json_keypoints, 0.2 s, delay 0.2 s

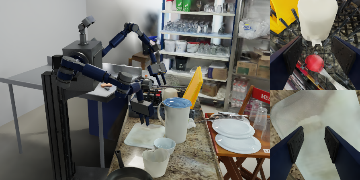R 408 -71 63, 15 21 -97, 82 -57 1, 36. L 511 487 154, 37 -47 -80, -77 -64 2, 50. Camera 521 -1774 918, -10 93 -34, 99 11 0
{"right": {"points": [390.3, -95.9, 179.4, 385.1, -54.8, 63.3, 431.5, -86.7, 63.6]}, "left": {"points": [466.4, 543.8, 250.0, 483.6, 464.6, 154.8, 537.6, 509.5, 153.1]}}

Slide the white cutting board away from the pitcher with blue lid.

{"right": {"points": [390.1, -95.0, 154.4, 384.7, -54.6, 38.0, 431.3, -86.6, 38.5]}, "left": {"points": [466.5, 543.8, 249.9, 483.8, 464.7, 154.7, 537.6, 509.5, 153.0]}}
